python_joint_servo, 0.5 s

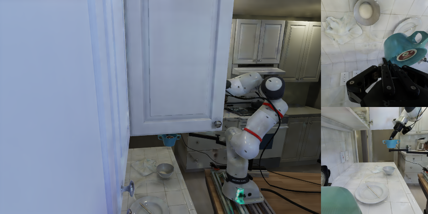R joints 1 -41 -34 -154 15 137 -52, 403 -154 327, 51 32 -80, -28 94 19, 5. Camera 411 880 770, 3 -97 -25, -100 -3 0
arm.servo_j([0.021, -0.713, -0.599, -2.683, 0.257, 2.383, -0.916])
arm.gripper.move(0.005)

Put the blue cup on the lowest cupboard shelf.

arm.servo_j([-0.059, -0.711, -0.355, -2.470, 0.253, 2.319, -0.498])
arm.gripper.move(0.000)
